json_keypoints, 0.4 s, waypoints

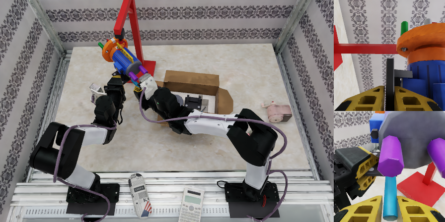R 353 121 217, 75 64 -17, 65 -76 4, 12. L 407 209 201, 100 -9 2, -2 2 100, 7. Camera -169 3 956, 49 2 -87, 0 -100 -2
{"right": {"points": [263.3, 44.5, 237.7, 342.7, 133.4, 216.7, 363.8, 109.0, 218.0]}, "left": {"points": [287.8, 219.9, 198.3, 407.1, 209.3, 214.3, 407.6, 208.9, 187.4]}}

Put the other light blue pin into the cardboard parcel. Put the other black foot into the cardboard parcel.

{"right": {"points": [263.0, 42.1, 240.8, 346.3, 127.1, 220.5, 363.5, 106.2, 221.8]}, "left": {"points": [288.9, 222.3, 198.6, 408.2, 213.1, 213.5, 408.8, 212.7, 190.2]}}
